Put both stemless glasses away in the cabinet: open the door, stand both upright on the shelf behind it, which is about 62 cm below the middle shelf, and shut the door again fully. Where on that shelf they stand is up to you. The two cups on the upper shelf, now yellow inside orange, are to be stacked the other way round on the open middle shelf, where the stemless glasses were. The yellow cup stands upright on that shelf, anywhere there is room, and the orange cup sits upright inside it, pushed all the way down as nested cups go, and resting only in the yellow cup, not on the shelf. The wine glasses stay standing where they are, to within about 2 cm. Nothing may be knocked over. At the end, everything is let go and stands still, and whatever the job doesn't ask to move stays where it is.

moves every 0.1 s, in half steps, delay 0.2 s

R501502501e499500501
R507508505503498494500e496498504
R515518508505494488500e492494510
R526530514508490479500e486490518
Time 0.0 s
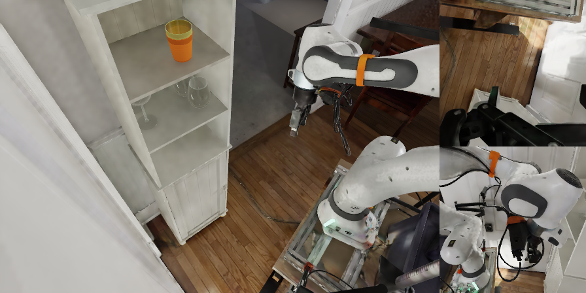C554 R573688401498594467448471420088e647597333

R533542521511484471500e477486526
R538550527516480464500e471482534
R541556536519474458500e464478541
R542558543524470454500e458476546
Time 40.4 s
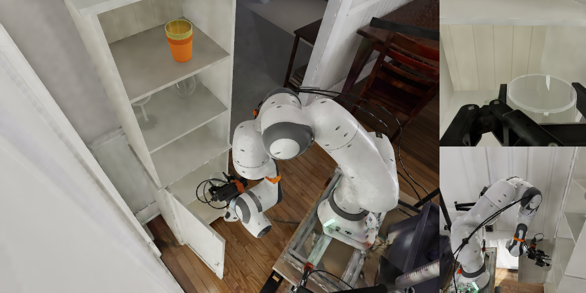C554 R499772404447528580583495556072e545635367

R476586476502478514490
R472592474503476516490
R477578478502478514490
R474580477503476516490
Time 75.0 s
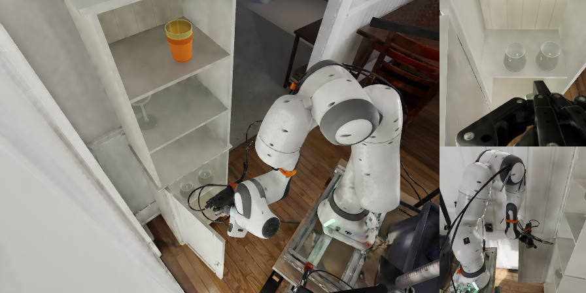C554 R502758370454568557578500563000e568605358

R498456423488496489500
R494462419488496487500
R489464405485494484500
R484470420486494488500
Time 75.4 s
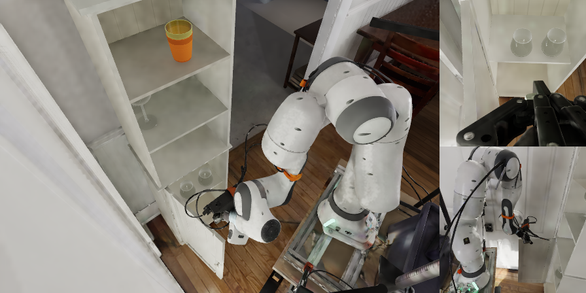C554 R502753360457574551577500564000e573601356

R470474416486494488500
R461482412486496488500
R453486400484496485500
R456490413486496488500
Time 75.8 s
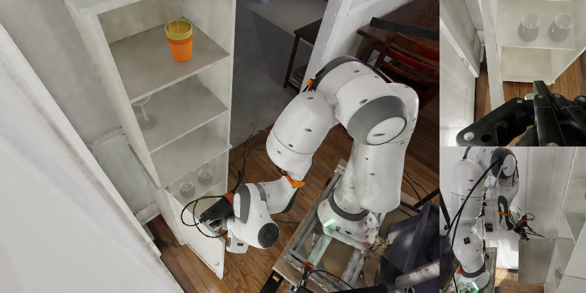C554 R502751349461580546575499566000e576600354

R455502409485494489500
R457514404484496485500
R462520413484496485500
R466548423486496488500
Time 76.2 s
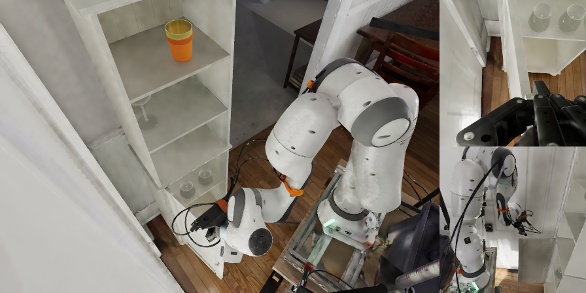C554 R497748339463583541574499567000e575600352

R472574436488498489500
R480570451491498490500
R481580461492500494500
R480584469
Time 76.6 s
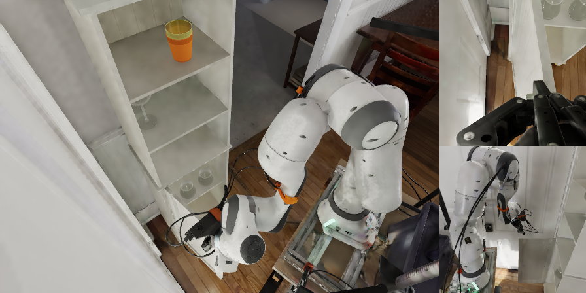C554 R495752331467587537573499568000e570603352

R495564494
R512546516
R527524535
R540508550
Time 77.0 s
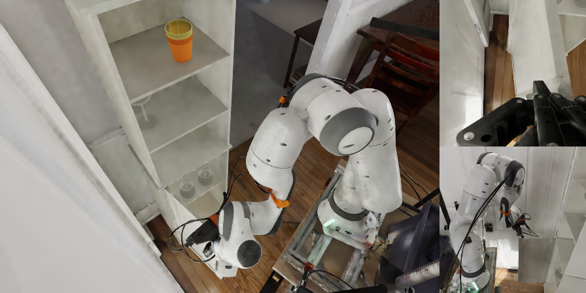C554 R496762330469588536573498568000e563609353

R552500561
R557492572499502501500
R542486556
R540482559498504504500
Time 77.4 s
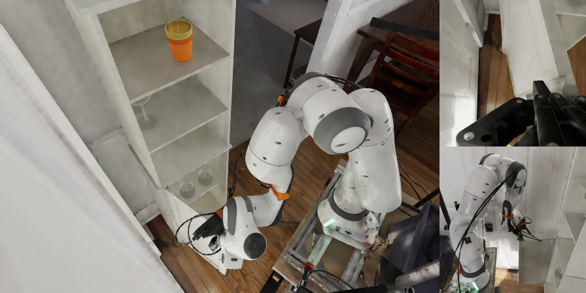C554 R502766338469588536573498568000e562609355

R537482561500504506500
R537484571501506507500
R528484555500504506500
R530486560500504506500
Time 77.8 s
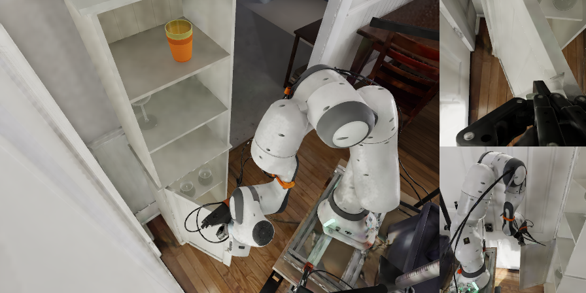C554 R508767348469587538574498567000e565607358

R529486565501506507500
R532486577503506506500
R527486562503506506500
R522488569504506507500
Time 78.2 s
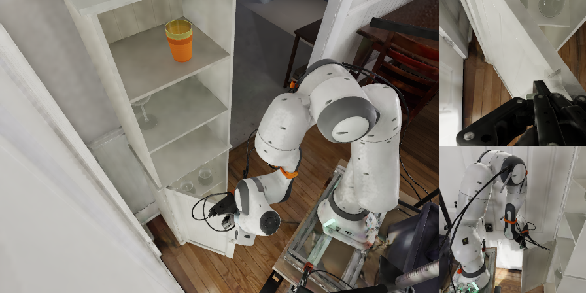C554 R513767358468586540576498565000e567606360

R516490574508508512500
R513492586512508513500
R511492571512508511500
R508496574512508511500
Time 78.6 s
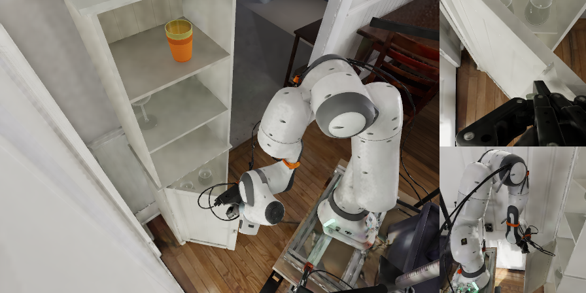C554 R517767369467584544578498562000e569605363

R503500578514508512500
R500506589516510515500
R499508574514508512500
R496516576514508509500
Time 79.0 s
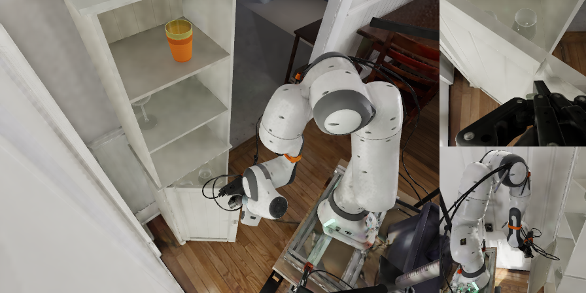C554 R519767381464579550581499559000e569605365

R492522577515506511500
R486524588516506512500
R485524573512504511500
R478528577512504511500
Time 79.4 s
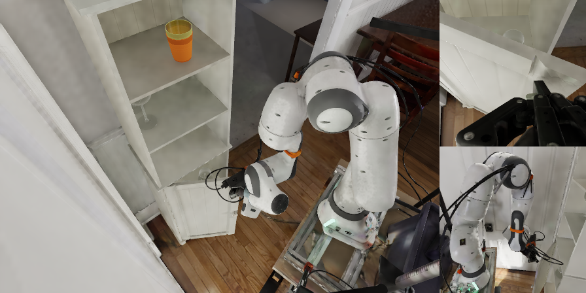C554 R520767393462572558583499556000e567607368

R468528580512502511500
R462530589516502512500
R467530573514502509500
R464530576512500508500
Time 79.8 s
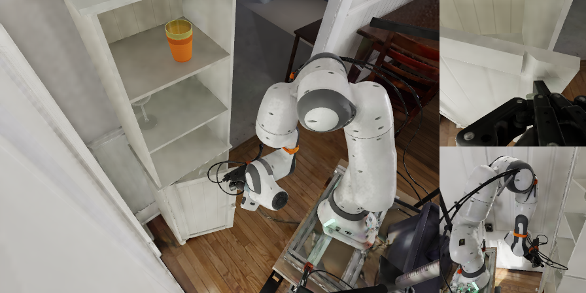C554 R519768404459565564584499555000e564611371

R459530574510498508500
R456526577510498508500
R463522566508498506500
R465520556507498505500
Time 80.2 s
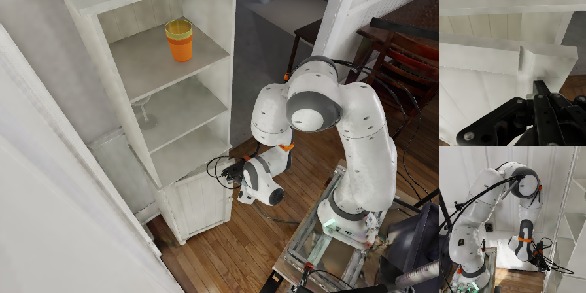C554 R515770415457560568584499555000e561615375

R467518546504498504500
R467516541
R468516537503498503500
R470516532
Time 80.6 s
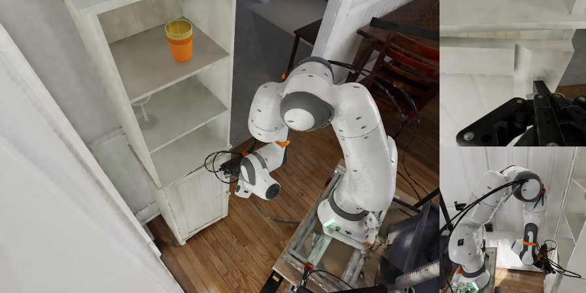C554 R512771423455557569583499555000e559618378

R473516527501498501500
R475516526
R476516524501496501500
R477516526
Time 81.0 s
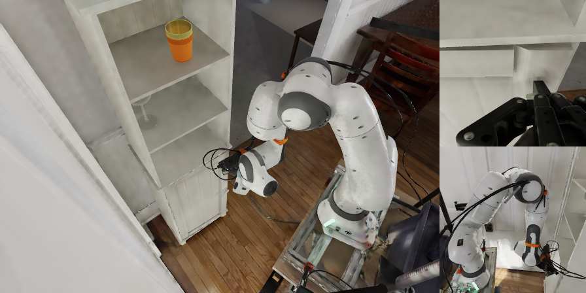C554 R510771427454555570583499556000e559619379

R479516522
R482516516
R484516512
R485516508
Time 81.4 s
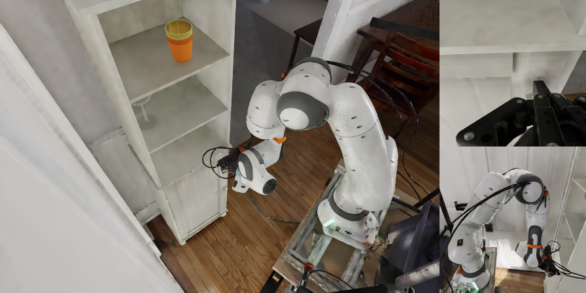C554 R509771429453554570582499557000e559620380

R485516508
R487516506
R491512505
R493506507
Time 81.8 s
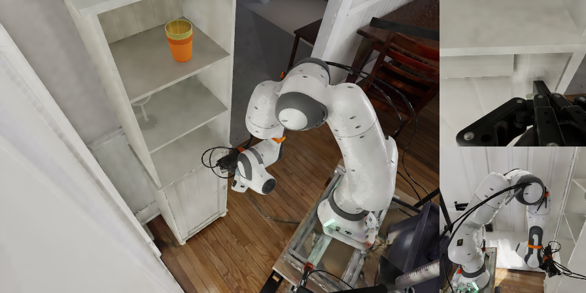C554 R508772429452554569582499557000e558621381

R493500507
R494496508
R494492508
R494492508
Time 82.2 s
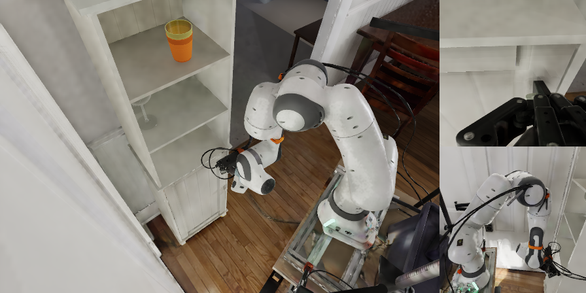C554 R507774429453555569582499557000e557622381

R494492508
R494492508
R494492508
R494492508
R494492508
R499474490503500503540
R504456469505502506540
R512426438510502508540
R520394409514502509540
